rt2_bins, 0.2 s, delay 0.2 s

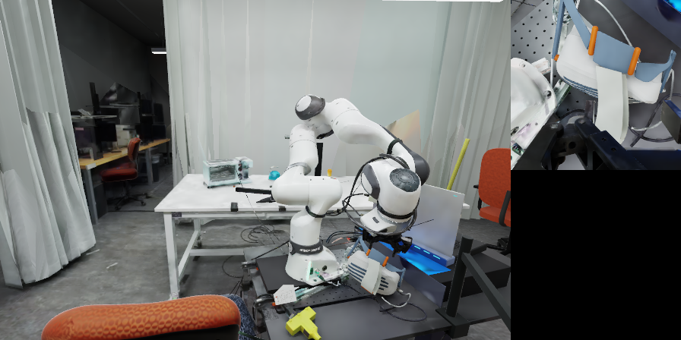R -161 -214 207, 43 -26 -86, -67 -74 -11, 67. Camera -811 379 665, 95 -22 -22, -22 -98 0

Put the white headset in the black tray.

0 128 133 111 128 127 127 62
